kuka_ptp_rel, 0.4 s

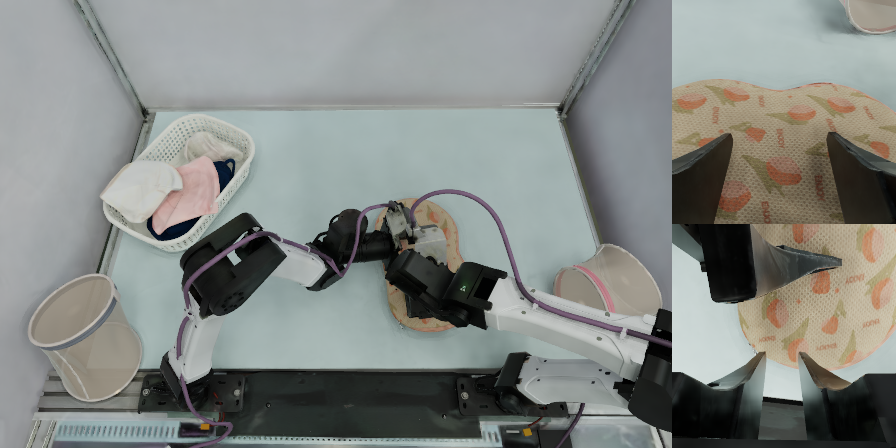R joints 59 66 46 -48 25 45, 162 -135 109, 55 8 -83, 15 -99 1, 28. L joints -51 120 56 53 27 1, 280 -148 88, 22 -96 -17, -97 -23 6, 77. Camera -174 1 963, 51 3 -86, 2 -100 -2

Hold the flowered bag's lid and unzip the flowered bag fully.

R: PTP_REL {A1 14.20, A2 12.52, A3 8.28, A4 -13.15, A5 6.42, A6 30.66}
R: GRIP(28.0)
L: PTP_REL {A1 -0.02, A2 -0.14, A3 -0.03, A4 0.05, A5 -0.04, A6 0.00}
L: GRIP(78.0)
